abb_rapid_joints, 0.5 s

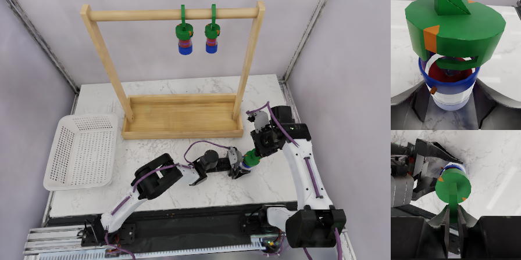R joints -4 71 67 -66 -15 -23, 237 -285 177, 35 25 -91, 40 -91 -9, 10. L joints -61 144 80 60 25 2, 243 -266 30, 8 -99 -8, -100 -8 1, 56. Camera -105 -36 965, 50 -2 -87, -6 -100 -1
T_ROB_R: MoveAbsJ [-3.9,71.0,66.6,-65.8,-15.0,-22.6], vmax, fine, tool0;
T_ROB_R: g_MoveTo 9.8;
T_ROB_L: MoveAbsJ [-60.7,144.5,79.7,60.3,25.0,1.6], vmax, fine, tool0;
T_ROB_L: g_MoveTo 56.0;

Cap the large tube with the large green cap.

T_ROB_R: MoveAbsJ [-3.5,70.8,66.0,-65.0,-14.2,-22.1], vmax, fine, tool0;
T_ROB_R: g_MoveTo 0.0;
T_ROB_L: g_MoveTo 15.8;
